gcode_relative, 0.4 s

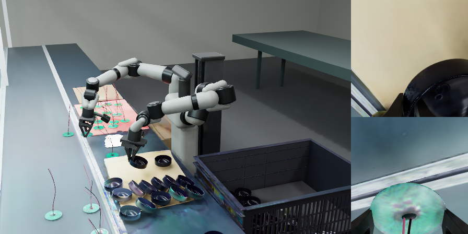R 500 -128 64, 14 -5 -99, 31 95 -1, 55. L 371 267 78, 18 1 -98, -85 50 -16, 9. Base. Camera 716 1760 822, -32 -88 -34, -94 34 0

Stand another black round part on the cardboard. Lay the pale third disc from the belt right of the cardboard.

T1 G91 G1 X-19.7 Y22.7 Z4.8 A0.2 B-0.4 C-2.7 S44.5
T2 G91 G1 X-17.6 Y-29.6 Z-5.3 A2.0 B9.5 C0.6 S0.0
